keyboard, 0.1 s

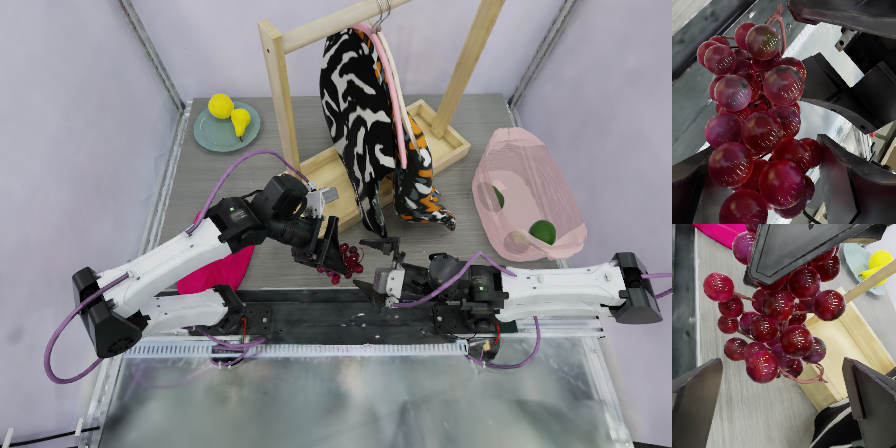R 47 719 276, -95 15 29, 15 -58 80, 86. L -10 695 264, 77 64 -5, 58 -73 -35, 53. Camera 902, -1 89 46, 100 1 0

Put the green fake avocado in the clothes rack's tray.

R> d6 r3 w1 k1 e1 x1 L> a8 r3 w3 i1 q1 j1 x40
